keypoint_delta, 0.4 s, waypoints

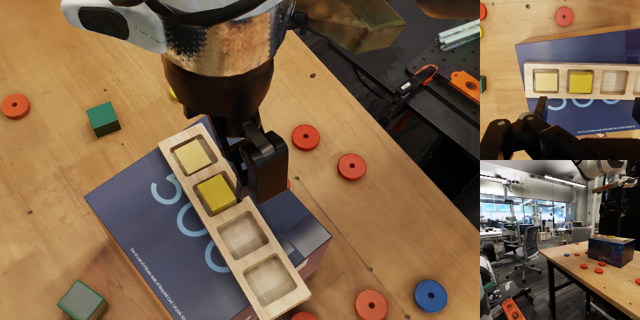R -11 426 227, 0 100 0, 51 0 -86, 83. Camera 642, 1 89 46, 100 -1 0

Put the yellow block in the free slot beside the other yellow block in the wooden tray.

R494501496501499501499499500
